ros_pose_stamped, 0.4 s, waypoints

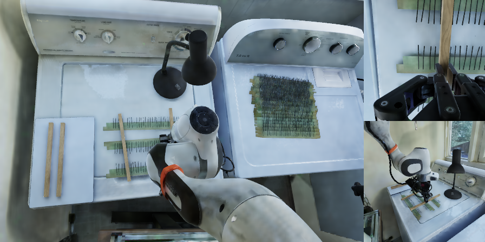R 427 76 51, 3 2 -100, -14 99 1, 12. Camera 278 222 875, 26 -20 -95, 2 -98 21
pose: {position: {x: 0.4271, y: 0.0763, z: 0.0513}, orientation: {x: -0.072, y: 0.997, z: 0.007, w: 0.014}}
gripper: {position: 0.0119}

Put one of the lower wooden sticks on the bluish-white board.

pose: {position: {x: 0.3881, y: 0.2391, z: 0.0911}, orientation: {x: -0.059, y: 0.998, z: 0.001, w: 0.006}}
gripper: {position: 0.0000}
